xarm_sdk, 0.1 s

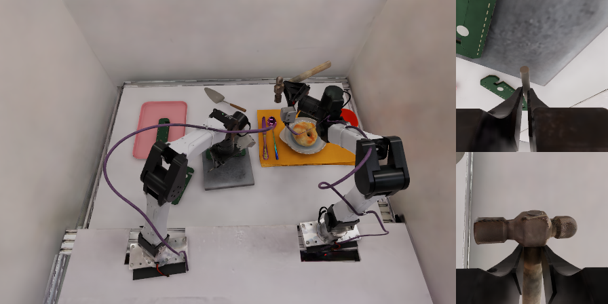R 476 -205 272, 68 73 -6, 9 0 100, 20. L 281 64 97, 3 0 -100, -88 -47 -3, 8. Camera -148 63 954, 49 -4 -87, -11 -99 -2
right.set_servo_cartesian([476.5, -205.4, 271.7, 93.5, -3.8, 137.0])
right.set_gripper_position(180)
left.set_servo_cartesian([281.4, 64.2, 96.8, -178.2, -0.8, -62.1])
left.set_gripper_position(72)

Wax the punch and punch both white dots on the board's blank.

right.set_servo_cartesian([476.4, -205.4, 271.8, 93.5, -3.8, 137.0])
right.set_gripper_position(0)
left.set_servo_cartesian([295.6, 56.0, 143.5, -178.9, -17.4, -64.0])
left.set_gripper_position(0)
